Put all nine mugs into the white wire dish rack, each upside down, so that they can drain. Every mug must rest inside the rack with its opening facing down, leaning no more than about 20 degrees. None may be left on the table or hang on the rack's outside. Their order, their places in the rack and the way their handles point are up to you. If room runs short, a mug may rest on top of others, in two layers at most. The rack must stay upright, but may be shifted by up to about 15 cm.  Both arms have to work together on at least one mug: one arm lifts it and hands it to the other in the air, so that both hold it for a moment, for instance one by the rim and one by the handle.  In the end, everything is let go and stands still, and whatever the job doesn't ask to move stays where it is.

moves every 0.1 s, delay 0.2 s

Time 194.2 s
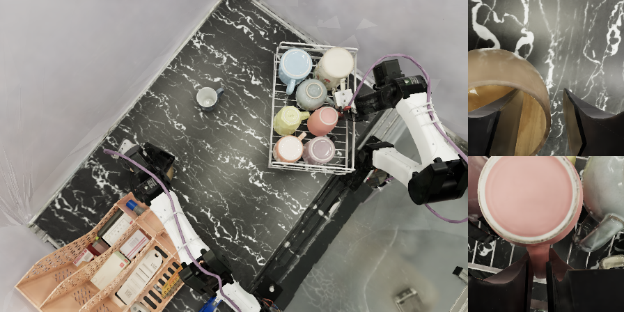C582 R578740314430571489486501599012 L438753282477584549554470578039

R505505498501499497490 L500496500
R504503500
R503502501
R501501500 L500502499
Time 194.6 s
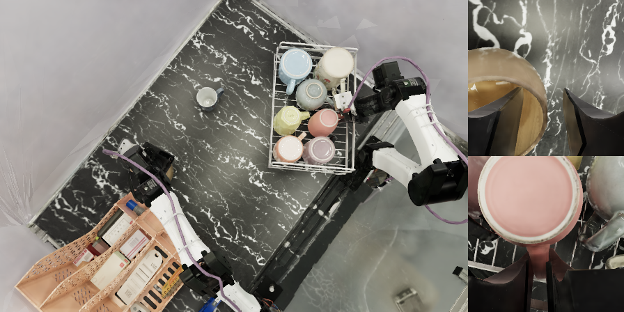C582 R579742313431572489485501599012 L438751282476584550554469578039

L500502500
L500502499
L500502499
L500502499
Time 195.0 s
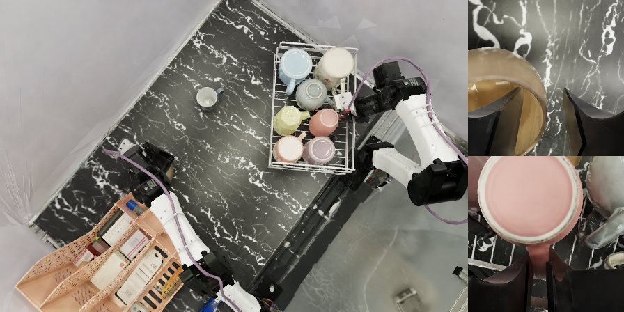C582 R580742313432573489485500599012 L438751282476584550554469578039

L500502499
L500502499
L500502499
L500502500
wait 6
R500500500500500500530 L500502499499501500461
R500500499499500500530 L501503498499501499461
R501492499499500500526 L502491497498501499476
R502484498 L503481497498501499493
R503477499 L503468499499503501493
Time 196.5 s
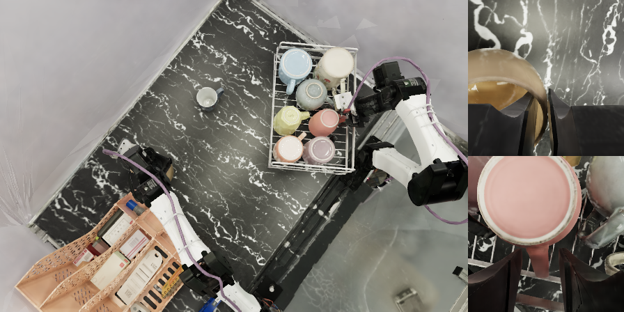C582 R580742313432573489485501599040 L438751282476584549554469578008

R505473497 L499456504501506505493
R507469494 L499452510506512512493
R509465493 L502455512508518517493
R501459492492501499500 L508464511508521519493
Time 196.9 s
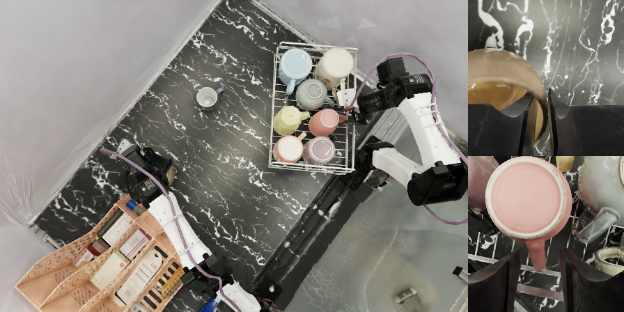C582 R580736314432573491486499599041 L439744280478586547555471579008

R493457490486504497500 L510458513511523521493
R490467489484505497500 L505449518514520520493
R483470488479508496500 L502440522518521523493
R480471490476511495500 L502439524520523525493
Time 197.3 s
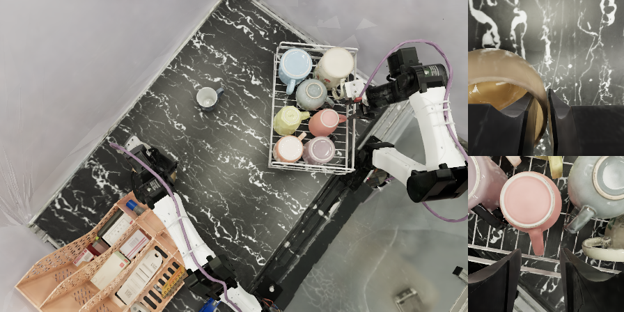C582 R580724315432573491488501599041 L443745279480586547568478569008

R472470492473513494505 L506443520519525526493
R467470493472514494505 L509445521519526527493
R465473489471515494509 L509444522520526528493
R463474489470515494506 L508444522521526529493
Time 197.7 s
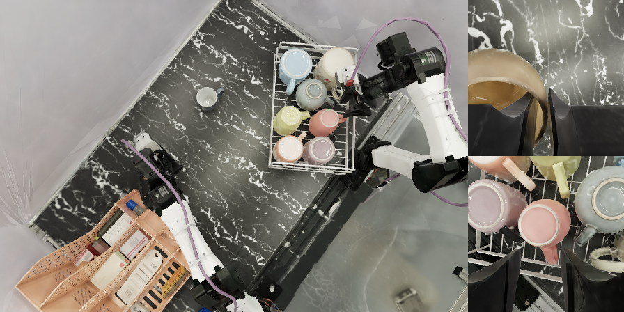C582 R572714314434572482494519598043 L447740279479580557582483554008

R474482490477512495500 L502446522519520524493
R473483491478512495505 L502445522520520525493
R471482491478512494505 L503444522521521526493
R462478492477512493508 L509446518521523528493
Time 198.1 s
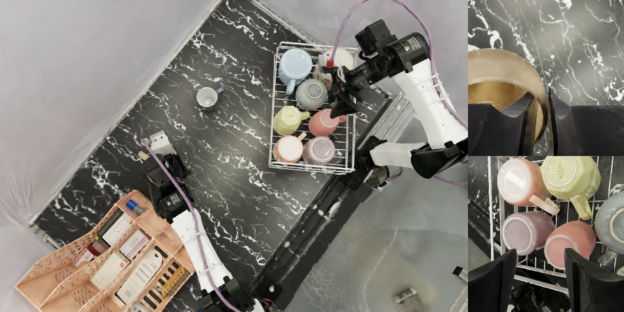C582 R562708312434570472506542591051 L451737280481573565593492536008

R457478492475512493505 L512443518521525529493
R470485495481510494500 L507442522521520525493
R470486496482510495500 L506441523523520526493
R466484497483510495500 L506442522523520527493
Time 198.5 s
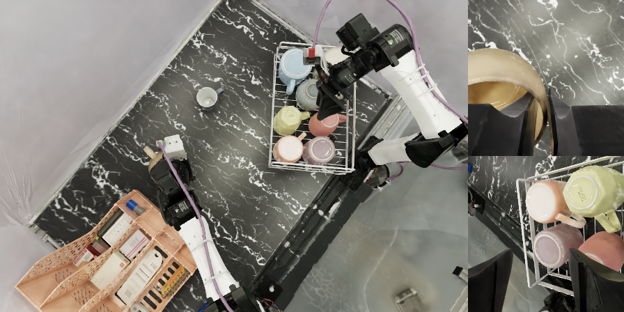C582 R551702309436567463516560579059 L456736278484568572598503519008

R469486498487508497500 L505447519521517524493
R464485497484508496500 L508444519522519525493
R463485496482509495500 L510441520524521526493
R469486498486507496500 L508443519523518524493
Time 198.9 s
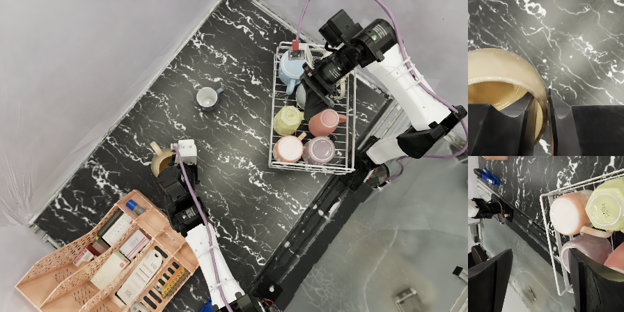C582 R543699307436564457526571566059 L459735279487562577599514505008

R465486495484507496500 L511441519523519525493
R463485494482508494500 L512440520525521527493
R468486496486507496500 L510442519524518524493
R464486495485507495500 L512442517524519525493
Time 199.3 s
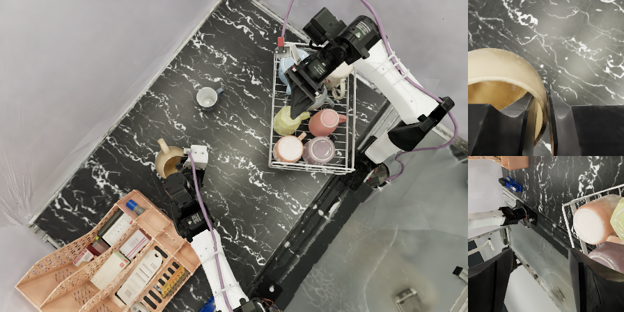C582 R533695305437560451535578551059 L463733278492557582597524492008

R463486494483508494500 L514441517526520527493
R468487496486507496500 L511442517525518525493
R463489494485507495500 L514441516525520526493
R460491494483507493500 L516439517527521527493
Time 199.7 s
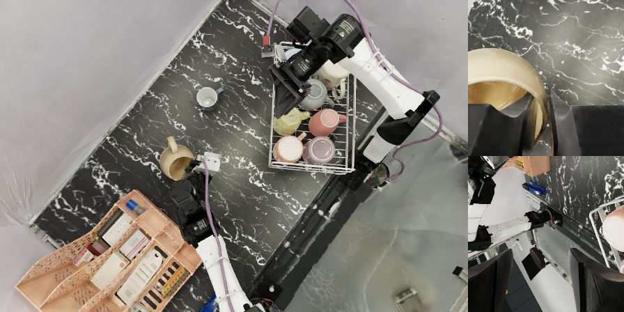C582 R524691303437556446543583535059 L467733277498551586592535481008

R464491496487506494500 L513441516526518525493
R463496490488505494500 L518441514527520526493
R465500486489505492500 L520440514528522528493
R473502483493504495500 L524441511529524530493
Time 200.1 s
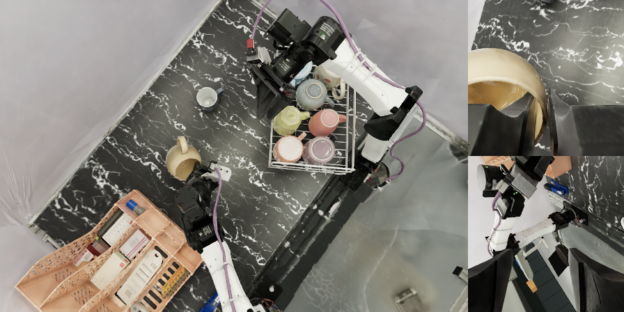C582 R514689301437552442550584521059 L471732276504547588585545473008

R479505483496503497500 L527440510530525531493
R488506491 L528440509531526532493
R494501497502502501500 L529440509532526532493
R497493500504502504500 L529441507533526532493
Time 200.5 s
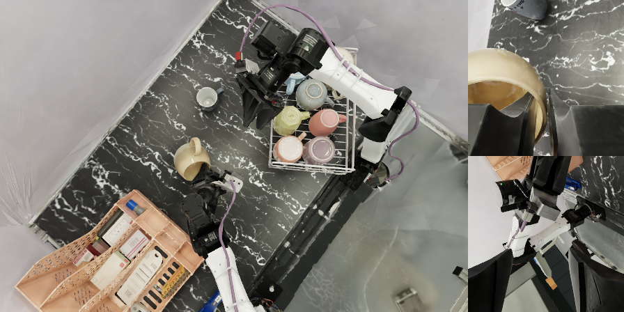C582 R507691295441551437559580509059 L478731275514540591571560463008

R499491500505501505500 L530442506533526532493
R500491500506500505500 L530444505533525531493
R501492500505500505500 L529445505532524529493
R501494500505500504500 L525446505530521526493
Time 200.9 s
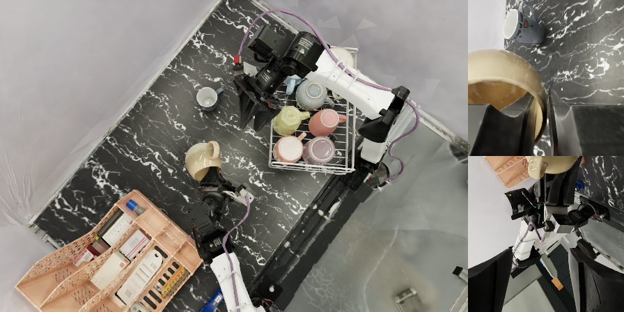C582 R505692295441550437560580507059 L485730273526533591552575459008

R500497500504500503500 L522448505528518524493
R499501501503500501500 L519450504527516522493
R499504501 L518452504526514521493
R499506502 L517454503525514519493
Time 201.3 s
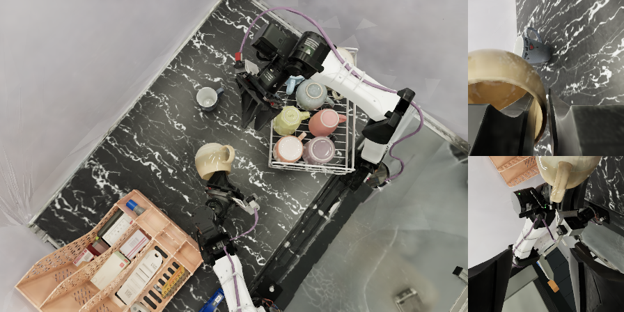C582 R506689294438549439557582509059 L489729272534528590537584460008

R499505502 L517456503524513518493
R499504501 L517457502524513518493
R499504501 L515457503522511516493
R499503500 L512456504521510514493
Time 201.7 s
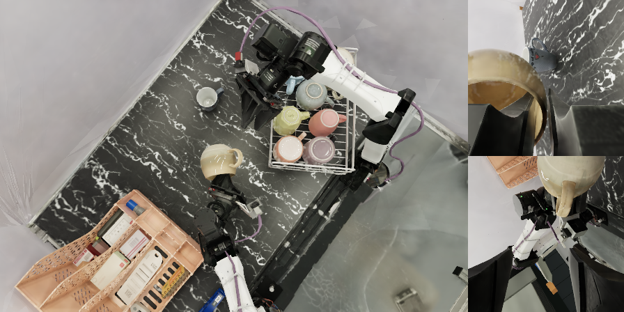C582 R506690294438550440557582510059 L493728272539525589526589463008

R499503500 L510456505520509512493
R499503500 L508456505519508511493
R499503500 L508457505519507511493
R499503501 L507457505518507510493
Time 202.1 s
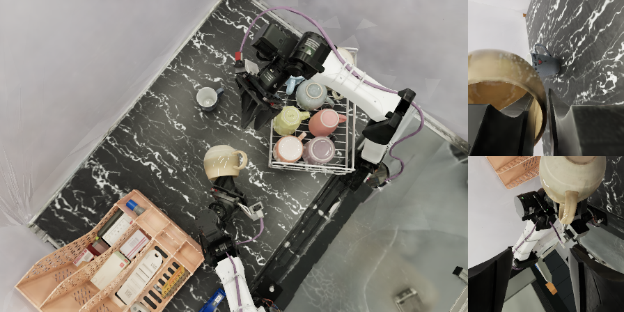C582 R506690294438551440557582511059 L494728271541525588521591465008

R499503501 L506460505517506509493
R499502500 L504466506515504508493
R499502500 L501476506511502506493
L499484505507500503493
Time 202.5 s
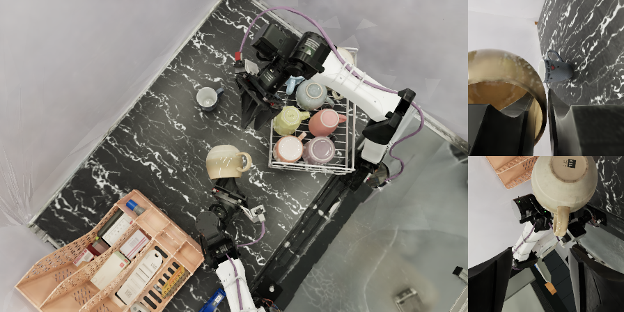C582 R506690294438551440556582511059 L496722271544519587514595472008

L497490504504499502493
L496494504
L497497503
L497498503
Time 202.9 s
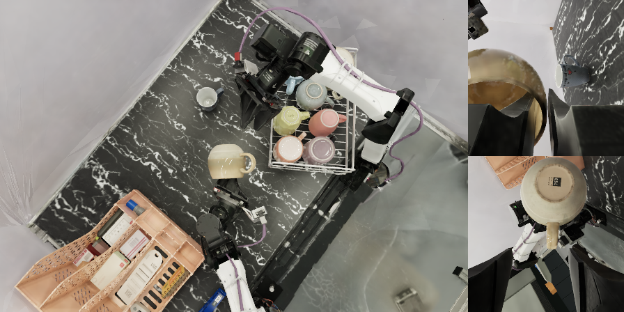C582 R505690294438551440557582511059 L497718272546514588510597479008

L497499502
L497500502
L497502501
L498503501
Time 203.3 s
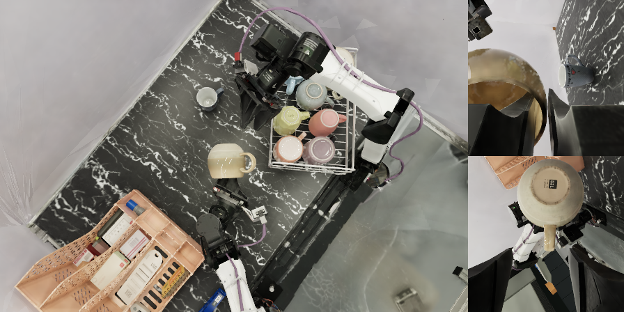C582 R505690294438551440557582511059 L497717272546514588509598480008

L498504500
L499503500
L499503500
L500503500
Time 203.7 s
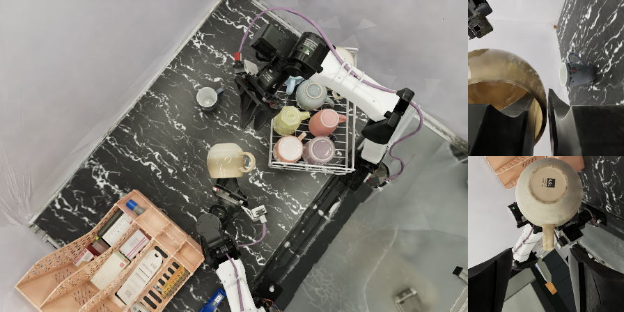C582 R505690294439551440557582511059 L496716273545514588509598480008

L500503500
R498503496501500500500 L500503500
R495507491502500499500 L500503500
R492511481502499499500 L500503500
R490512474 L500503500
R491508469503500501500 L500502500
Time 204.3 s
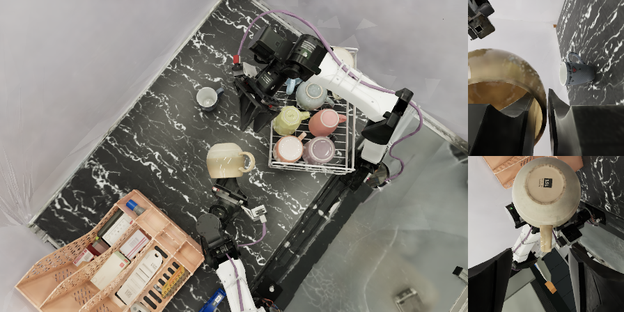C582 R505693292440552439558581511059 L496716273544514589509598480008

R493499470504501504500 L500502500
R494490476505502506500
R496488481504503507500
R497489486503503506500
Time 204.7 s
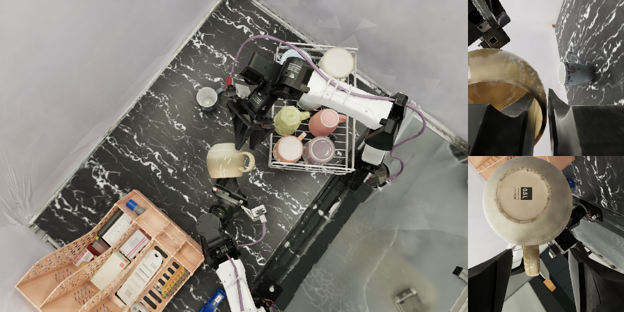C582 R503700282446555436562577513059 L496717273544514588510597480008

R498491489502503505500
R497491491502503505500
R498490492502503505500
R499490494502503505500
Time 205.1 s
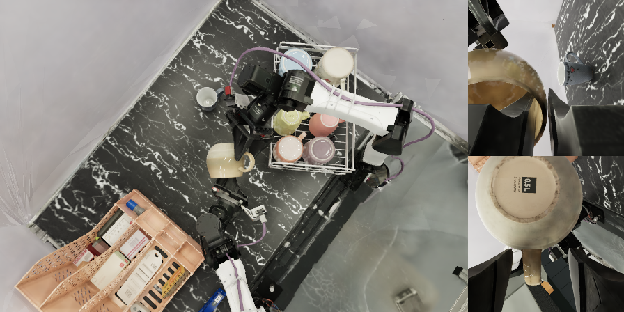C582 R502700276445554436561578514059 L496717273544514588510597479008

R499490494502503504500
R500490495502502504500
R500490494501502504500
R500490495501502504500
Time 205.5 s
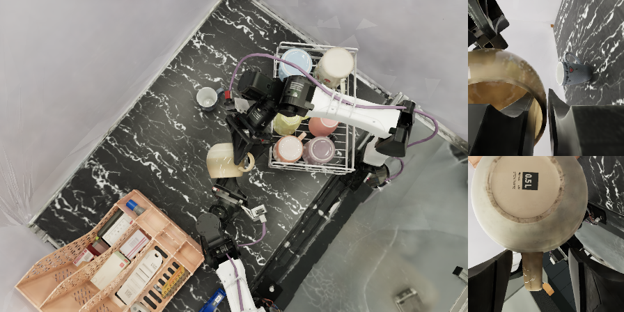C582 R502701273445554437561578514059 L496717273544515588510597479008

R501490497501502504486
R500489499502502505486 L500498500
R501489500502502504489 L500498500
R502491501502502503500 L501497500
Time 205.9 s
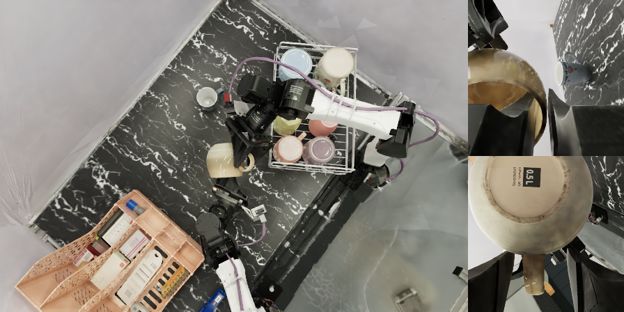C582 R502701272445554436560578514051 L496718273544515588511597478008

R501491501502502503500 L501497500
R501491501502502503500 L500497500
R501493501501501503500 L500497500
R500496501501501502460
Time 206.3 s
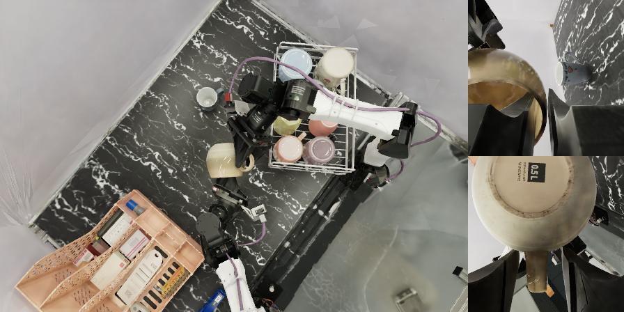C582 R502700272444554437560579514045 L496718273544515588510597479008

R499499500500500501460
R499501501500500500469
R499501500500499501485 L502500499
R499501500500499501485
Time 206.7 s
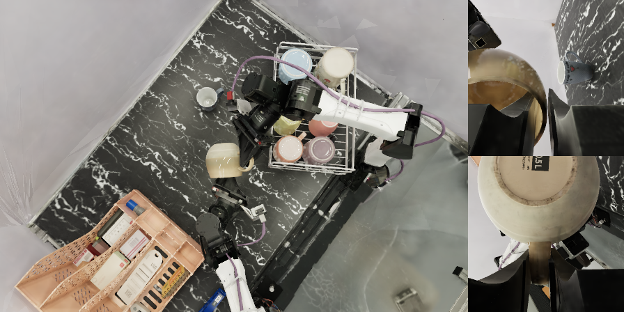C582 R502698272442553439559580513016 L495717273544514589510597479008

R499501500500499501485 L502500499
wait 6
R500500500 L502501500500501499525
R500499499 L502502500499501499525
R500497508 L500505494498501498522
R499491517499499502490 L496516486494499496500
R501497530504501502490 L498518475493499496500
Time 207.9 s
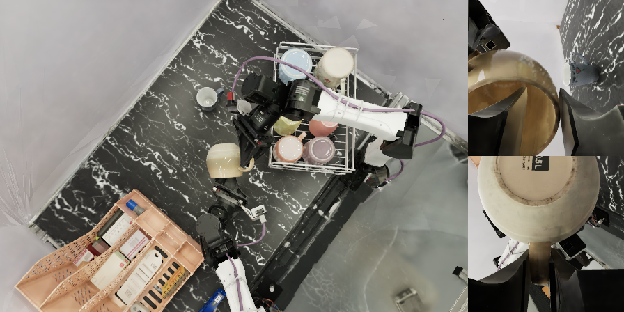C582 R502699272442554438559579514016 L496715273545512588508598482031

R502503541508504501490 L502520464492500495500
R503505537508505499490 L501525468491500495500
R511508536512506498490 L497519466494499495500
R517506533514505498490 L493519464495498494500
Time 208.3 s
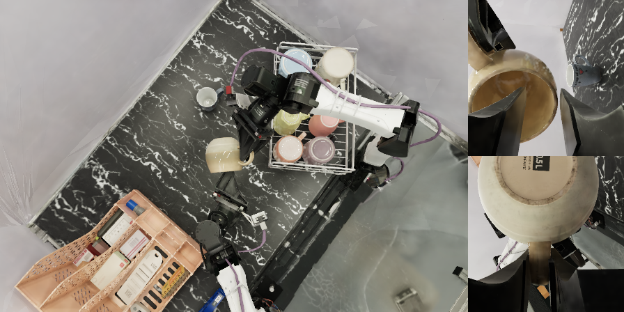C582 R502700278441554440557580516016 L497711268547510588507599485032

R522499530515504501490 L490527461493497491500
R527494533517504502490 L489524459494497491500
R532490535520504503490 L488521460495497491500
R529484527517503504490 L489527469492496489500
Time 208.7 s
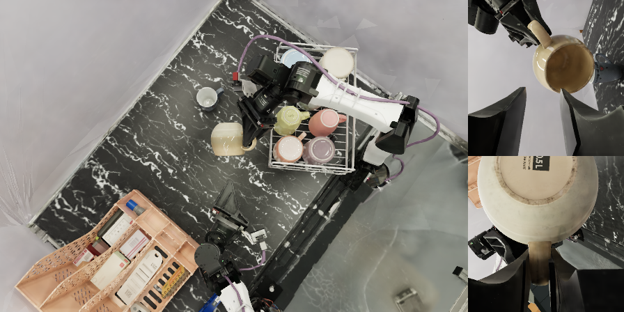C582 R505707288441564451562575523016 L496703258548502587502600497032

R532480528519503505490 L490531476490496488507
R533481529521502505490 L491534483489496487507
R528483523517502505490 L489540489487495485506
R530483527519503504490 L488543494485495484500
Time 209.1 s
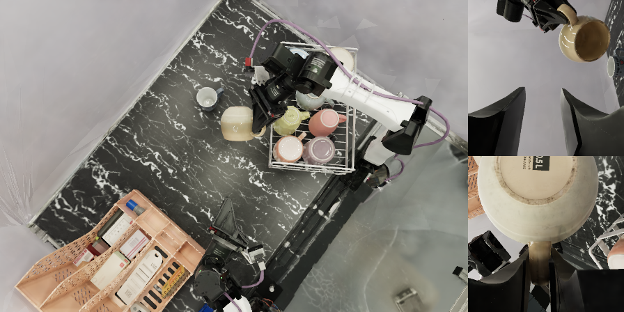C582 R512708298439571464563570534016 L496696248549495587496600508036

R531484530521503504490 L488545499484495484500
R526484524518502504490 L487546501483494483500
R526482529521503505490 L486547502483493483500
R526480533524503506490 L486546502483493483500
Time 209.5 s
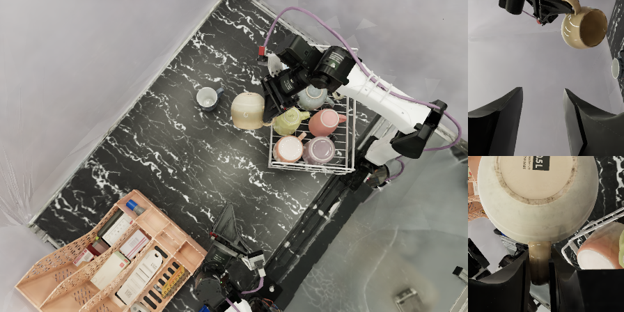C582 R519708307438575478562564544016 L497695246551494586495599510039

R521480527520503505490 L487543503484493484500
R522478533523504506490 L489535503487494487500
R523476537526504506490 L492524503490496491500
R518478531522503506490 L496515502494498494500
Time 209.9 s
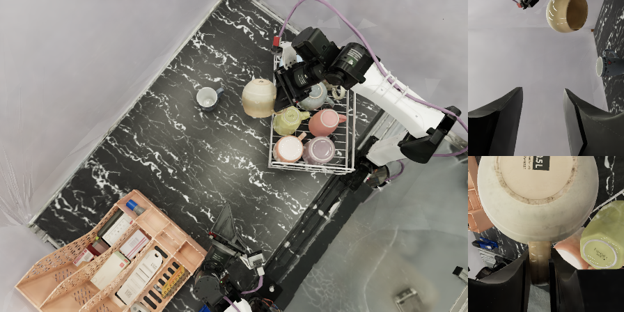C582 R527707314437578492563556553016 L495701245548497588503600502039

R521476535525504506490 L498507501496500497500
R522475538527504506490 L501503500
R517477532523504506490
R521475537525505506490 L502497500
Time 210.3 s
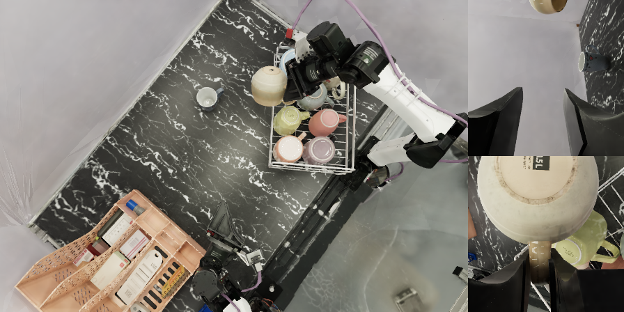C582 R533707322438578505564547561016 L493707246545500589510599495039

R521473540528505506490 L502495500502501502500
R516474534524504506490 L501494500503501503500
R519472539527505505490 L501494500503501502500
R520470542530504505490 L501495500503501502500
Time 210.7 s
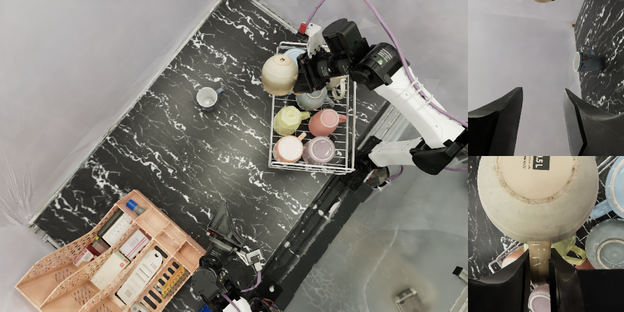C582 R541706329438576519566536566016 L493708246545501589512599493039

R515472536526504506490 L501495500502501502500
R518471538528505505490 L501498500
R516469538528505505490
R514469536527504506490
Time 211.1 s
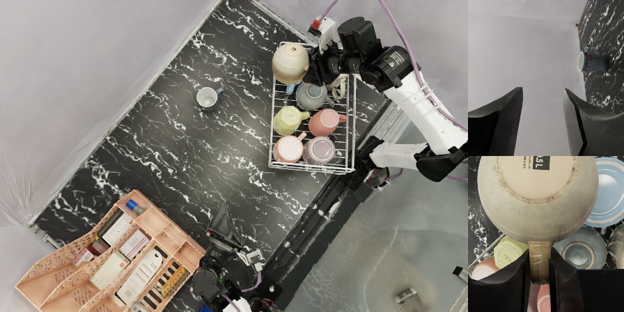C582 R547706337440573532567524570016 L493707246545500589510599495039

R514473534525505506490
R510476531523504506490
R507478527521504506490
R505477526519504506490
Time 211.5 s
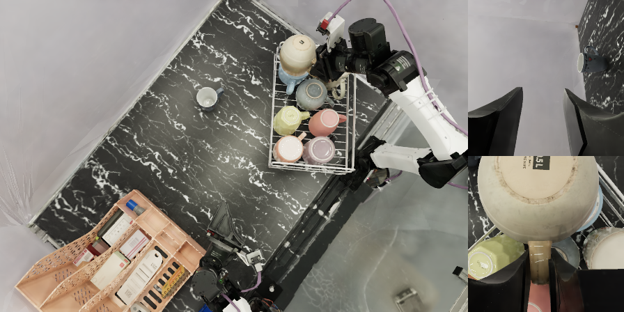C582 R553708342441569543568513572016 L493707246545500589510599495039

R502472523518504507490
R500471521516504507490
R498471518515504508490
R498473516513504508490
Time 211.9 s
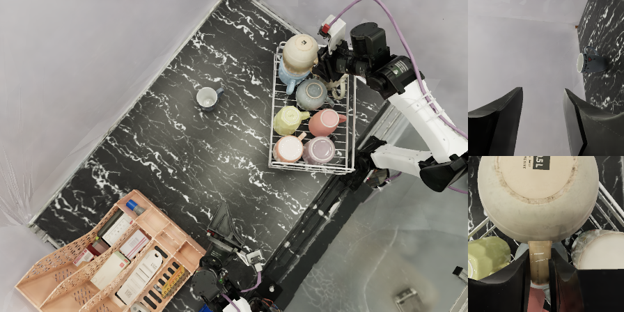C582 R555711345442567546568508573016 L493707246546500589510599495039

R498476515512504508490
R498476515512504508490
R497474515512504508490
R497470516512504508490
